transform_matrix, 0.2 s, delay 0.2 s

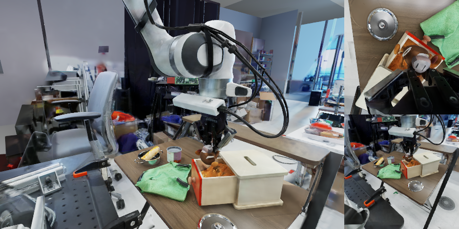R 620 -53 153, 1 0 -100, -19 98 0, 17. Camera 284 -402 387, 48 84 -24, 87 -50 0
matrix: -0.982 -0.189 0.006 0.620 -0.189 0.982 0.000 -0.053 -0.006 -0.001 -1.000 0.153; gripper: 0.017

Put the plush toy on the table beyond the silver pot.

matrix: -0.981 -0.196 0.004 0.622 -0.196 0.981 0.005 -0.052 -0.005 0.004 -1.000 0.154; gripper: 0.000
